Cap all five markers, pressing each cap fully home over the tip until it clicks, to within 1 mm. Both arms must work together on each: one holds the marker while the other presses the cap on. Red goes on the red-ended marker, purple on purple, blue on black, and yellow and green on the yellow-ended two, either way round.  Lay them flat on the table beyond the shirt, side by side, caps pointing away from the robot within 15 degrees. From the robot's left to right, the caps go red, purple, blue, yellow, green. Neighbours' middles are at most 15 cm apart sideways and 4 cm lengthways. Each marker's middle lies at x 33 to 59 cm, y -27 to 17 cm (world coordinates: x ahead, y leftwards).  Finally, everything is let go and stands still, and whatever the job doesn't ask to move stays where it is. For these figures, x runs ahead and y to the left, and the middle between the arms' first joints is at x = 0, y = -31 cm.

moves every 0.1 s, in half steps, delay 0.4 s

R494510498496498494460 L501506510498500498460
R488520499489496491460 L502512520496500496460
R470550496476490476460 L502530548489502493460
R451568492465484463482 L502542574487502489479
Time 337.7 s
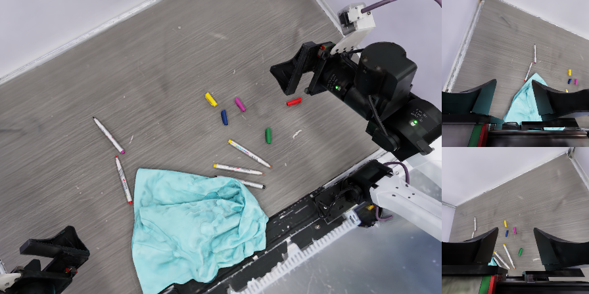C579 R536636320447539575584538540088 L422635229450553569571479567088

R431584489454476449487 L498554606483502485484
R429602490447472436495 L494556631483500485493
R433614487444470428500 L491546647485498489500
R436624483444468422500 L490540657487498491500
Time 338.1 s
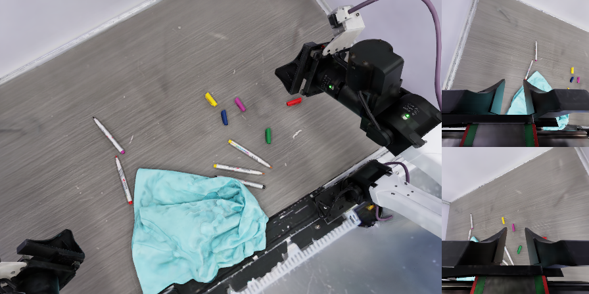C579 R534643319448549570585536538042 L423640232454559566572481567041

R448614478450468426500 L490532659490498495500
R458600477454468429500 L491538661488498495500
R480568477468474444500 L494548657484500495500
R494542480477480458500 L498556651480500496500
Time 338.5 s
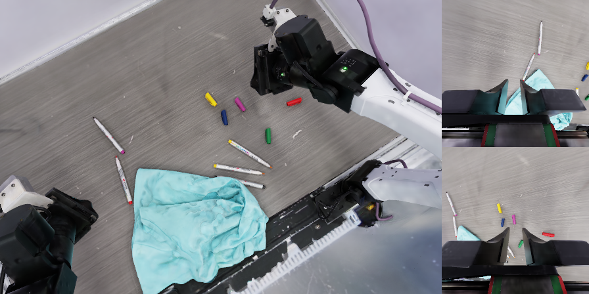C579 R520660319459580544588522542033 L425657249465578553573487567030

R511514481486486473500 L500552628478500498500
R513496487495492482500 L502548604476500498500
R511492491499494488500 L503530566480498500500
R510492493499494490500 L503516540484498499500
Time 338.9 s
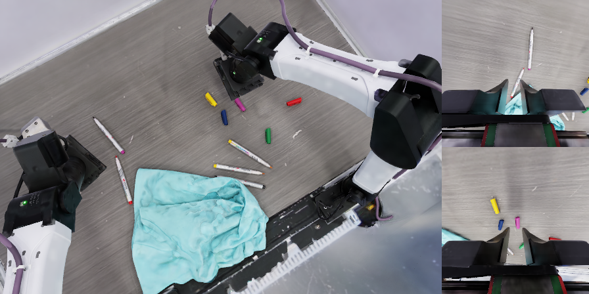C579 R511677318481596519586506551033 L424667273470585544574492566030

R506492496501494492500 L503500512488496501500
R504492498502494494500 L502492500494496500500
R502494498502496496500 L504490496
L504490498
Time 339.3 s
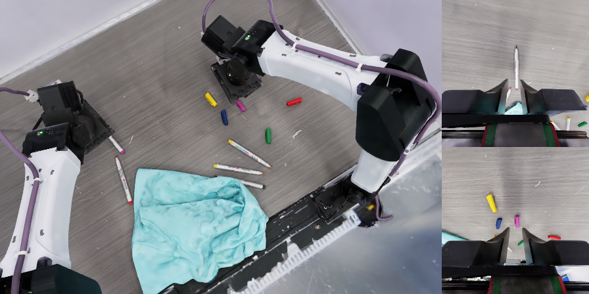C579 R512678316488598514585503553033 L424677291472589535576498565030

L504490500
L502490500
L502488502
L500488504
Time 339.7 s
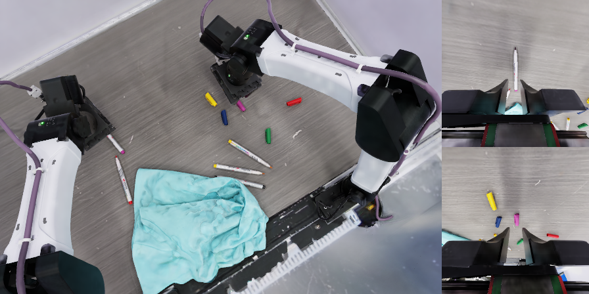C579 R512677316489598514584501555033 L424677292473591532576500565030

L500490504
L498494502
hold
hold
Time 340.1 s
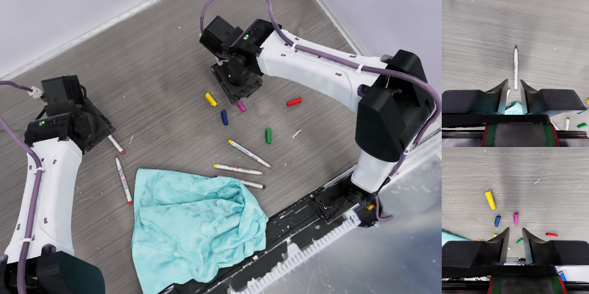C579 R512677316490598514583500555033 L424677291472591531575501566030

R498506500 L500502502
R498510500 L500506502
R498524500 L502520500
R500536498 L504532500
R502548498 L504546500
R508558493 L506558500500498500500
R506560494 L506560502
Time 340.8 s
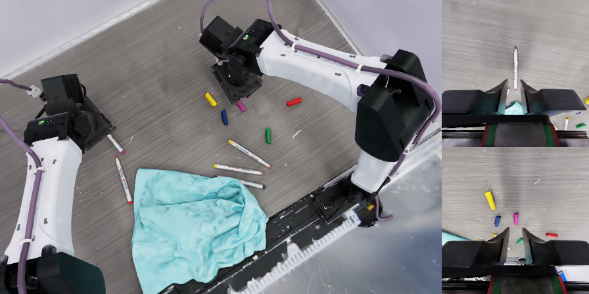C579 R512677316490598514583500555033 L424676292472591531575501567030

R504556496 L504564502
R502544498 L504558502
R502536498 L502550500
R502524496 L502536502
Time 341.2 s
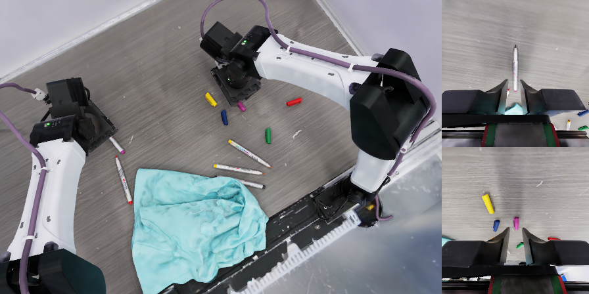C579 R512683316490598514583500555033 L425680291471591531574501567030

R504518496 L502530502
R506514494 L502526500
R506514494 L502528496
R506514494 L502528494
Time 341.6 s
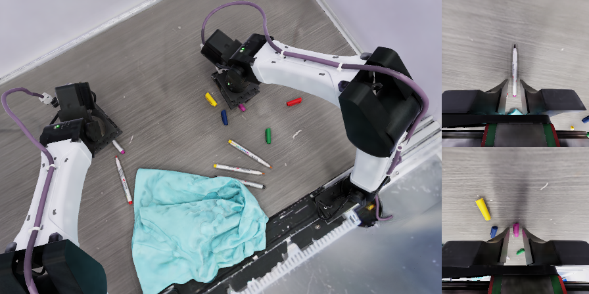C579 R512688316490598515583500555033 L425685291471591531574501567030

R506514494 L502528494
R506514496 L502524494
R506514496 L500516498
R506514494 L500512498
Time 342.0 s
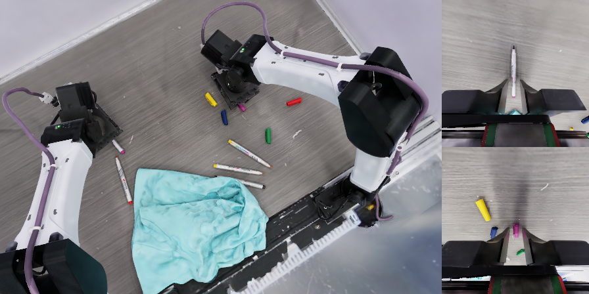C579 R512688316490598515583500555033 L425685292471590532574500567030

R506514494 L502512496
R506514494 L502512494
R506514494 L502512494
R506514496 L502512494
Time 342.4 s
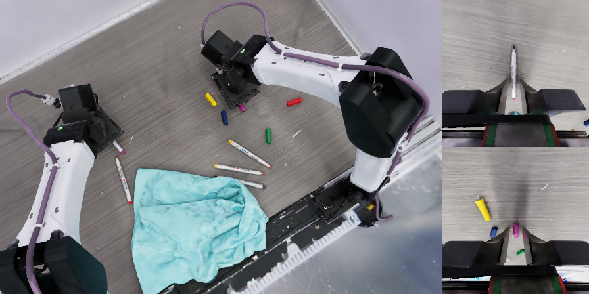C579 R512688316490598515583500555033 L425687292471590532574500567030

R506514494 L501512492
R506514494 L501512492
R506514496 L501512492
R506514494 L501512492
R506514494 L502512494
R506504494498502498490 L502502494496500500490
R506494496498502498490 L502492494496500500490
R504494494498502498481 L501494492496500500482
R504496494496502500484 L497496488494500498485
R503490492496502500486 L495488488494500500486
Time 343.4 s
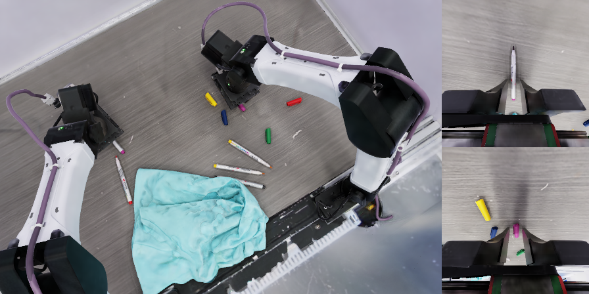C579 R512688316490598515583500555032 L425687292471590533574500567029

R503482492496502500489 L495478486494500500491
R503440492496502500494 L495432486494500500491
R501396492496502500494 L495386486494500500495
R496366494501502512494 L503360492502504502495
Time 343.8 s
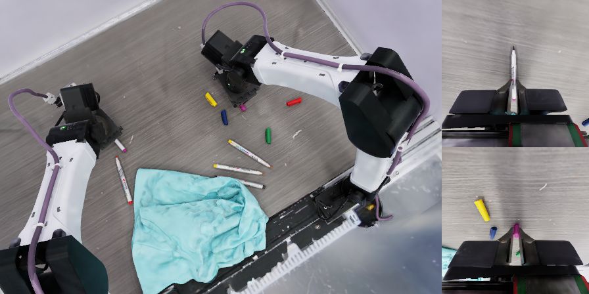C579 R513688316490598516583499555013 L426687293471590534574499567009

R490350495508502525490 L512348499512508503495
R487354483516502547490 L540370495527520506491
R480360481521502565490 L564380499539532509491
R470366480526500582490 L589388511557544514491
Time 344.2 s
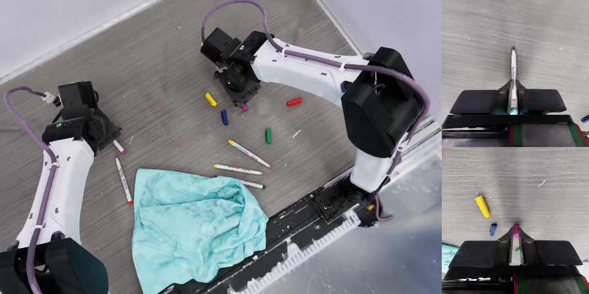C579 R513684316492599515583499555013 L426683292471591530574501567009

R457364487531498594490 L603390530573554514491
R441356495538494603490 L606390548585558515491
R434346503543490609490 L607384560592560517491
R430338505547484611490 L606374568598558516491
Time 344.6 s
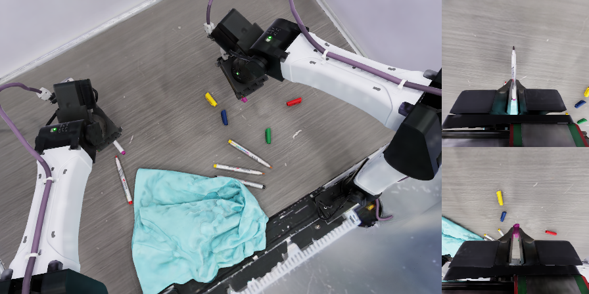C579 R512665314474594523582509556013 L432674289472589536578499562009

R430328505549480611490 L610366572602558516491
R432320503555476608490 L612362567604556516491
R436312499559472608490 L615354565606556516491
R446314496560470600490 L617348561608554516491
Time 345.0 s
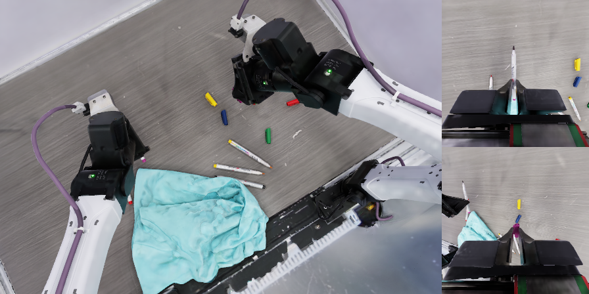C579 R508651310438570535572532562013 L448671287480575563591491539009

R455316493559470592490 L619340557611552513491
R463344491552476574490 L610342550607546512491
R465382487543480559490 L602358542599540510491
R465438485529486540490 L577376530579530508491
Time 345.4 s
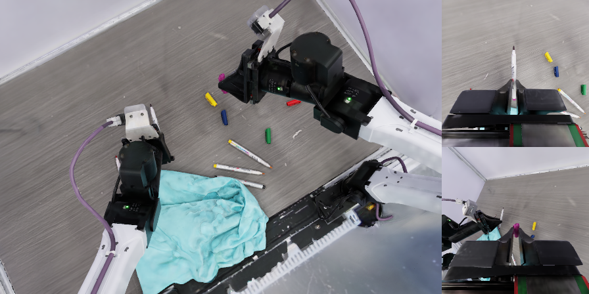C579 R499635310413530539549544576013 L464668290496549587599489511009

R463474485518490527490 L556382522567522507491
R468486480512492519490 L533390513552516504491
R477484486509494515490 L519406509540512503491
R491476493507498513490 L514426505528510502491
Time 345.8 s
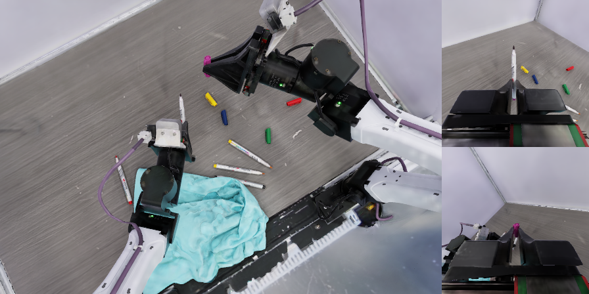C579 R493620311406494533528538588013 L480660296513515598599493488009

R498472498507500511490 L512442505522508502491
R502474498505500510490 L510448503518508503491
R502476498505500510490 L510452503516508503491
R502478498505500508490 L510456503514506503491
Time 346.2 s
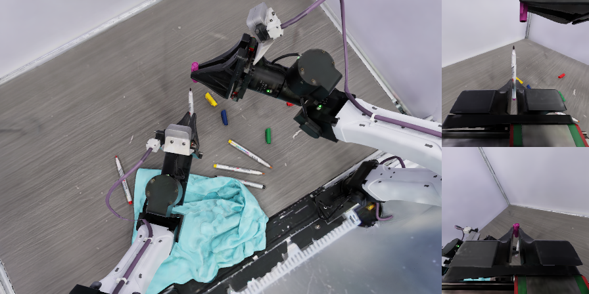C579 R488622308405488528522536591013 L484653297518498598598497482009

R502480498503500508490 L506462504512504501491
R502484498502500506490 L502466504510502501491
R502488498 L502470504508500499491
R502492498 L500474504
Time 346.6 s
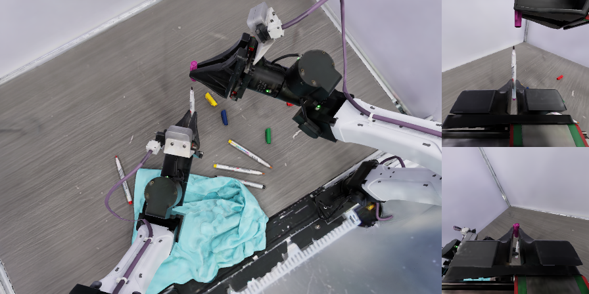C579 R487621308405486528522535591013 L485651298520494598598498480009

R502494498 L498478504
L498484502
L498492500
hold
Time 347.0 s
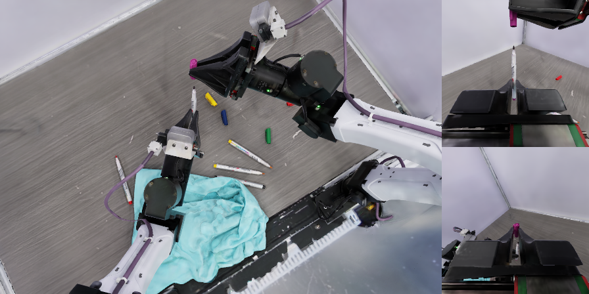C579 R487619308405483528521534592013 L486649298522492597598500478009

L498504500
L498504500
L498504500
L498504500
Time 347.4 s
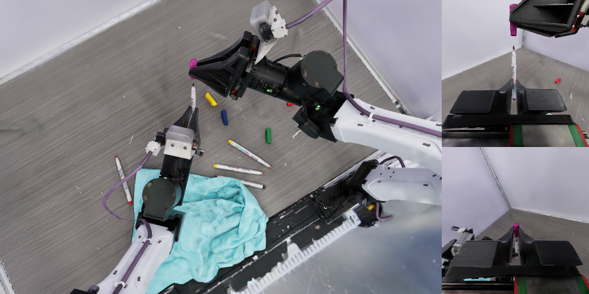C579 R487619308406483528521535591013 L486646298522489597598500478009

L498504500
L498506500
R500504502 L500506500
R500504502 L500504500
R498504500 L500504500
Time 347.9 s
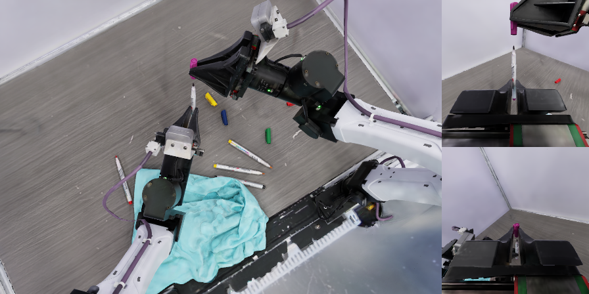C579 R488618308406482528521535592013 L486646298522489597598500478009

R498508500 L500504500
R498510498 L500504500
R496514496 L500504500
R494520494 L500504500
R496522496 L500504500
R496520498 L500504500
R498520500 L500504500
R496522502
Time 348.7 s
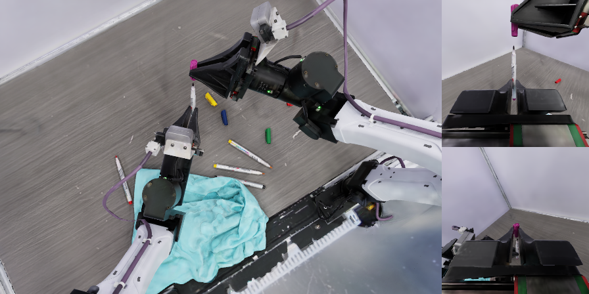C579 R487619307405483528521535591013 L486646298522489597598500478009

R496522500
R496522502
R496520500
R496520500
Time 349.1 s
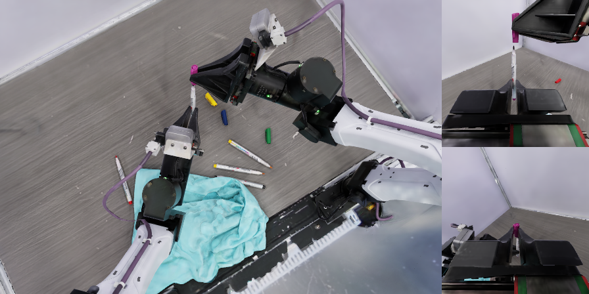C579 R488621306405484528521535591013 L486646298522489597598500478009

R496520500
R496518500
R494518500
R494518500
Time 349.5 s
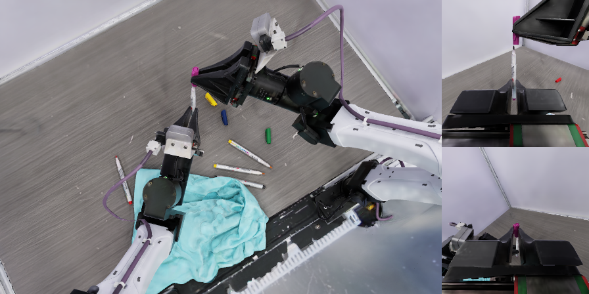C579 R488623306406482528521535591013 L486646298522491597598500478009

R494520500
R494518500
R496518498
R498516496
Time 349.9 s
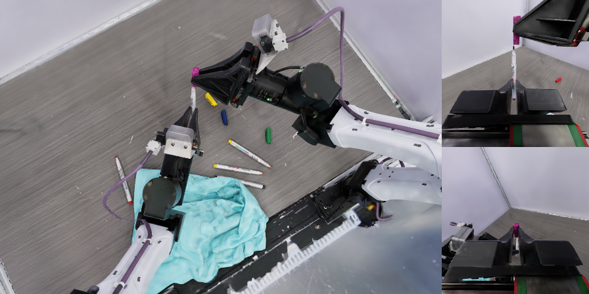C579 R488623306406481528521535591013 L486646298522491597598500478009

R500510496
hold
R502494502
R502492502
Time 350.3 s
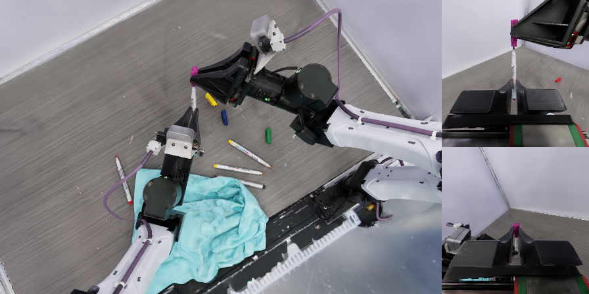C579 R487624307406482529522535591013 L486646298522491597598500478009

R502492502
R502492504
R502492504
R502492504
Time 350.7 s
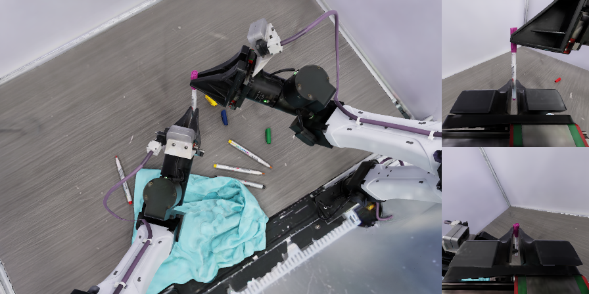C579 R487626306406483528521536591013 L486646298522490597598500478009

R500492502
R500492502
R500496500
R500502498
R497514492
R495526490
R495530488
R493532489
R495556484493498490490 L500460502514500497491
R494586478484496479490 L502418502528500494491
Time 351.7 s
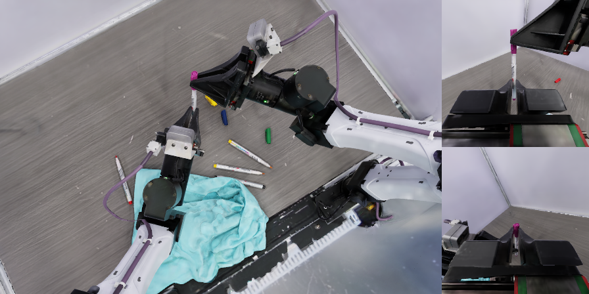C579 R487626306405483528521535591013 L486646298522490597598500478009

R498614470478492470490 L500378500541502489491
R501644464471488458490 L500340496553500486491
R505672456464486449490 L497306490565500483491
R510698445457482441490 L497272484577500480491
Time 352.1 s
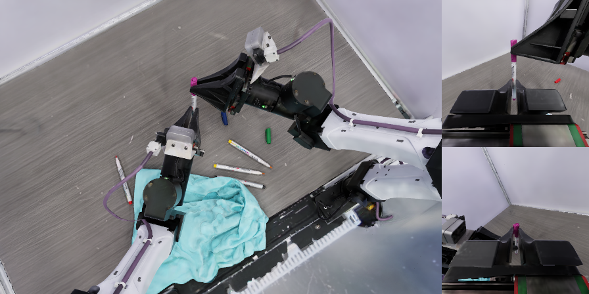C579 R487630304405484527520535592013 L486646298522489597598500478009

R510696445457482441490 L495274484577500480491
R510692447459484441490 L495276484577500480491
R505648461468488454490 L497330492557500486491
R498604478478492470490 L500382500539500491491
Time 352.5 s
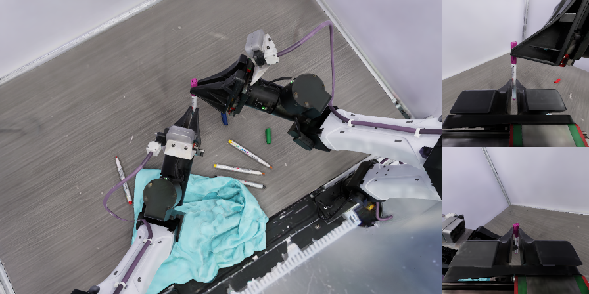C579 R487631304405484527520535592013 L486645298522489597598500478009

R497564488486496481490 L500428500524500494491
R498524498494500494490 L500474502508500497491
R498508502496502498490 L500492500502500500491
R498492506498504502490 L500508500496500500491
R498494504 L500506500
R498494502 L500506500
R498494502 L500506500
R498494502 L500506500
R498496502 L500506500
R498494502 L500506500
R498494502 L500506500
R498494502 L500506500
R498494502 L502504500
R498492502
R498490502
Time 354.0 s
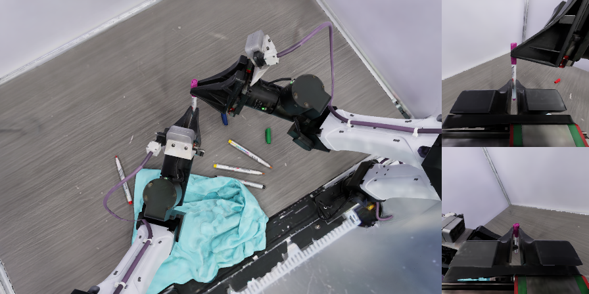C579 R487631304405483527520535592013 L486646298522489597598500478009

R498490502
R500490502
R500490502
R500490500
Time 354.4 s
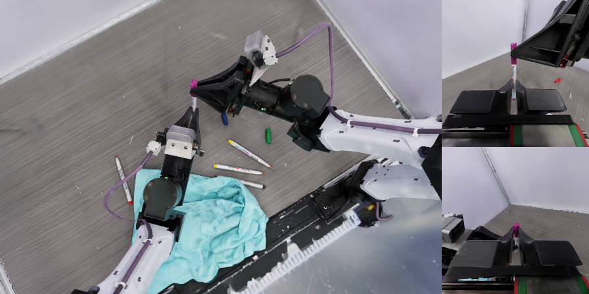C579 R487631304405484528521535591013 L486646298522490597598500478009

R500490500502500504520
R500492500502500502520
R500492500502500502518
L500496498
R502502496 L498492500
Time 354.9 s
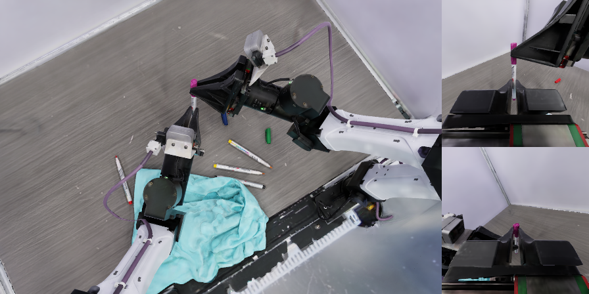C579 R487631304405484528521535591013 L486646298522490597598500478009

R502504496 L500492500
R502504496 L498492500
R513506493 L500492498
R527506492 L500492498
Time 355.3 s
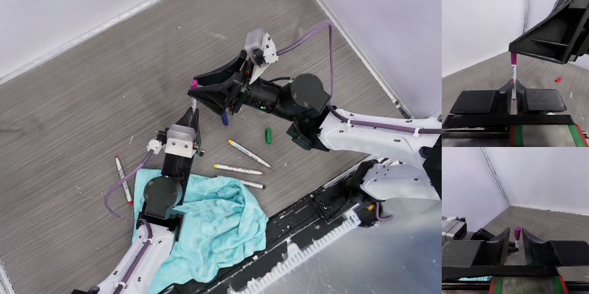C579 R486630305406483529522535591032 L486647298522492597598500478009

R549516490490500495500 L488498495498498500491
R567532491481504489500 L473504490492494503491
R574558502456512477500 L434522477476484504491
R573582510435520469500 L397546466458474507491
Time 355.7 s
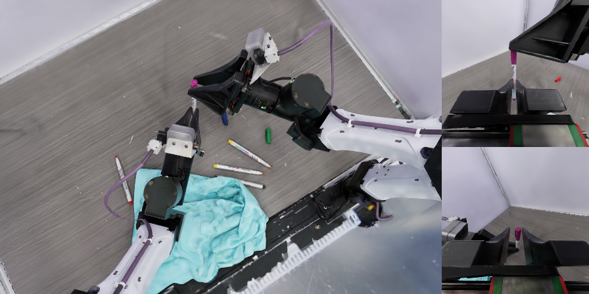C579 R487628304406482529521535591032 L486647298522492597598500478009

R576610520411530459500 L360576451438464507491
R582640526394538452500 L339598444424458506491
R591658531384548449500 L332622435412456503491
R595654533382556451500 L330638427404456498491
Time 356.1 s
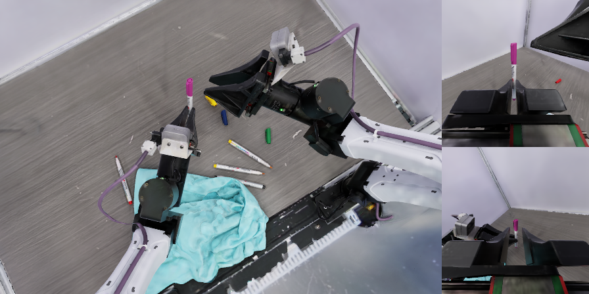C579 R496625303407482533524539589032 L482644297519492598598500481009

R599644528386562453500 L334634425403456490491
R604636524388566457500 L337622422405456485491
R610632517392572456500 L343614416408458479491
R613630513396576458500 L349616414408458473491
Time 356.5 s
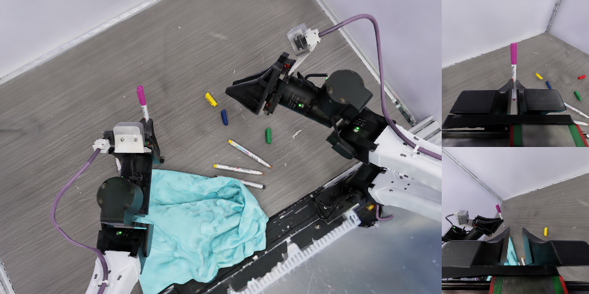C579 R507634306413511549543565562032 L457648291498517598600500503009

R613630509398578456500 L354630409407460467491
R617628505402580455500 L364636404409462459491
R619622503408584455500 L397628410421468460491
R620614497414584455500 L423616418433474461491
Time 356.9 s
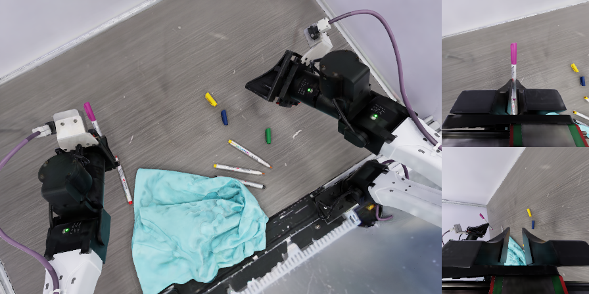C579 R519647312434549558566575512032 L429656284475550583596501528009

R622608494418584452500 L469606434451486468491
R624602492422584450500 L494596450466494475491
R615592489430578449500 L515586467476500480491
R609582481436572451500 L516578477485502485491
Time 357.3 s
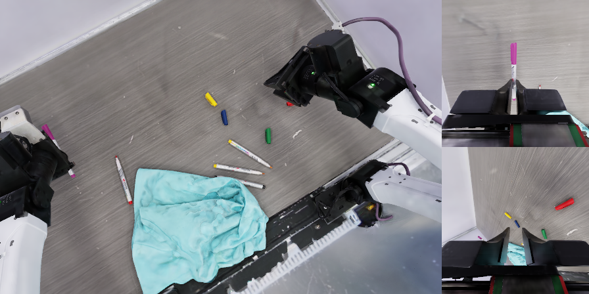C579 R533661317466580549571556458032 L403668275467578554587502550009

R588562473449554458500 L517572481487502487491
R574546470459542465500 L515568481489502489491
R555530466470526474500 L513558483489502489491
R544520466476516480500 L511552485491502489491
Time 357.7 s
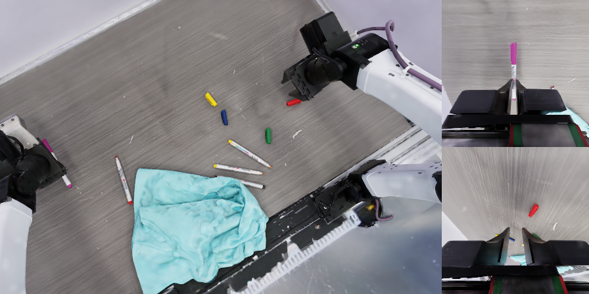C579 R546673321497596528555525420032 L399677270471586542584502554009

R536516467481510483500 L511548485491502489491
R532516469481506485500 L511546485491500491491
R532516469481506485500 L511546483491500491491
R530516470481504485500 L511546483489500491491
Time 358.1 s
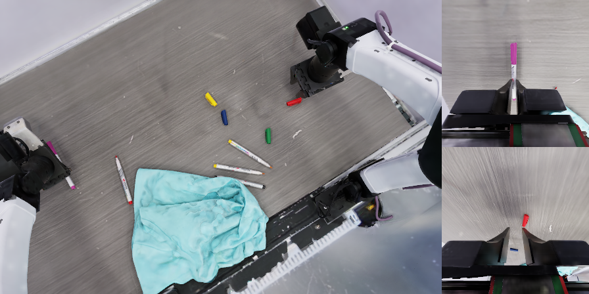C579 R552678322510598515541510409032 L399680270472587540584502554009

R528514472483504487500 L513542483489500491491
R520510476487502491500 L509528487493500492491
R513504483492502495500 L505510492
R507502489 L504498496
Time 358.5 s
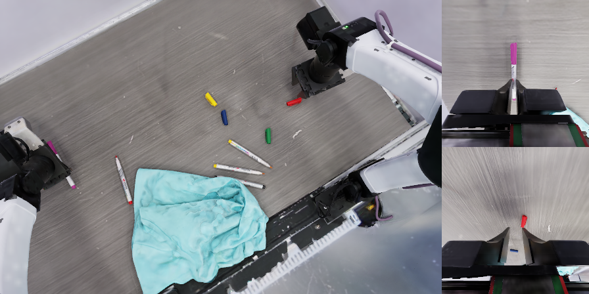C579 R553678321513598513539507408032 L400681270473587540585502553009

R502500494 L502496498
L502496498
L502496498
L502496498
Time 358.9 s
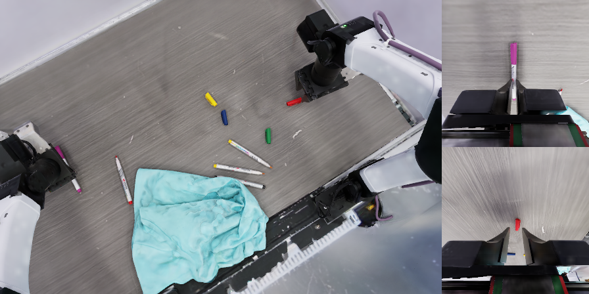C579 R556680318517598507538500407032 L401686268476590537585501553009

hold
L502496498
hold
hold
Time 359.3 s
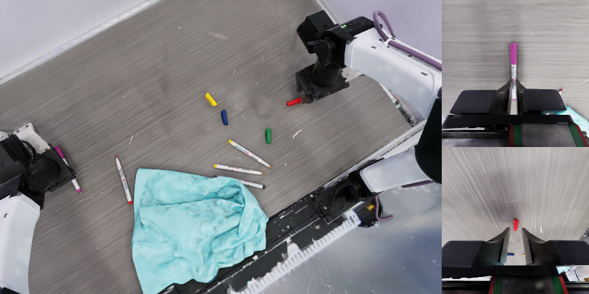C579 R557680318518598505537498407032 L401686268476590537585500553009

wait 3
L500496498500500500521
L500496500500500500521
L500496500500500500520
L498494504
L496494506
L496494506
L496494506
L496480506
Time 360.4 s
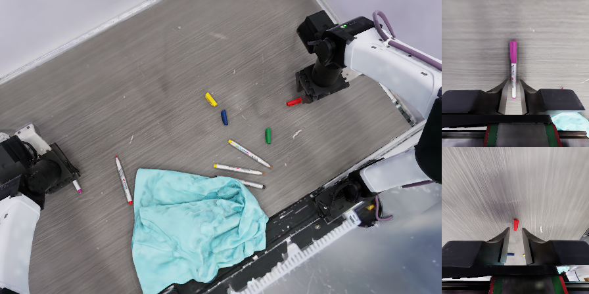C579 R557680318518598505537498407032 L401687267477590536585500553029

L496468506
L496430506
L495396508
L507386508504504500500
L522396500504506498500
L563440483501512488500
L594476477500518478500
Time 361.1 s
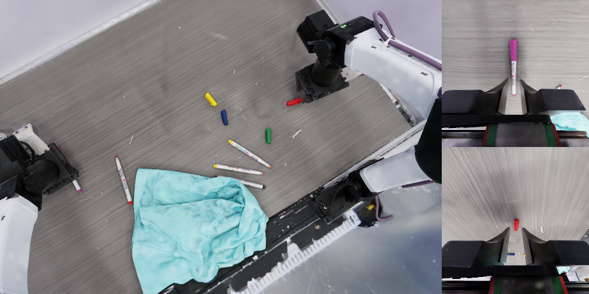C579 R556680318518598506537499407032 L401683267477590536585500553029

L632502474504526470500
L658520472505530463500
L649536476507528465500
L627544486508524469500
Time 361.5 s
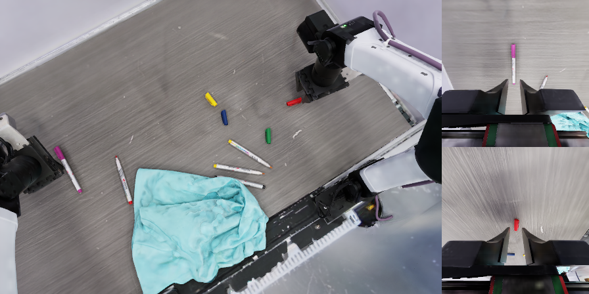C579 R556680318518598506537499407032 L403667267477588541585498552029

L582552502508516477500
L551558512509512485500
L526546520509506491500
L514538521510506495500
